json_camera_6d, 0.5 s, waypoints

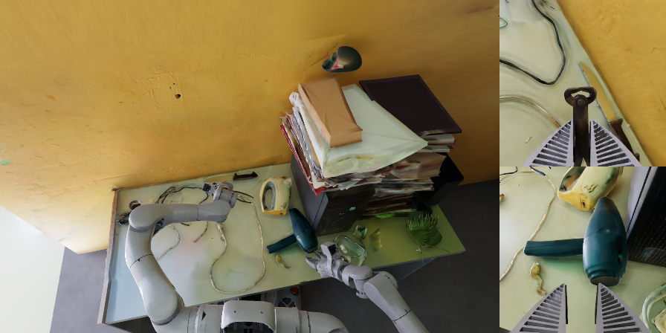R 269 386 1274, -30 5 95, 91 -30 30, 39. L -138 118 1474, -12 0 99, 35 -94 4, 20. Camera 1374, 0 -57 -82
{"right": {"position": [0.269, 0.386, 1.274], "rotation": [-0.305, -0.951, -0.042, 0.905, -0.303, 0.297], "gripper": 0.039}, "left": {"position": [-0.138, 0.118, 1.474], "rotation": [-0.930, -0.350, -0.114, 0.348, -0.937, 0.041], "gripper": 0.020}}

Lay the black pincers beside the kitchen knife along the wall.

{"right": {"position": [0.166, 0.410, 1.305], "rotation": [-0.474, -0.865, -0.164, 0.781, -0.499, 0.377], "gripper": 0.043}, "left": {"position": [-0.157, 0.090, 1.515], "rotation": [-0.965, -0.066, -0.253, 0.044, -0.995, 0.094], "gripper": 0.000}}
